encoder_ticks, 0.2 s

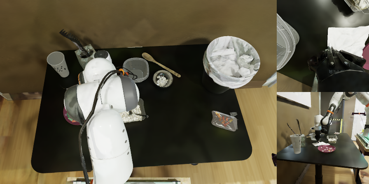R joints 11 50 0 -103 -1 153 -36, 623 128 14, 1 -1 -100, -75 66 -1, 9. Camera 33 -48 1137, 45 0 -89, 1 -100 0
2178,2612,2051,881,2036,3791,1634,9

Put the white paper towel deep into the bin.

2171,2588,2056,857,2039,3785,1627,0
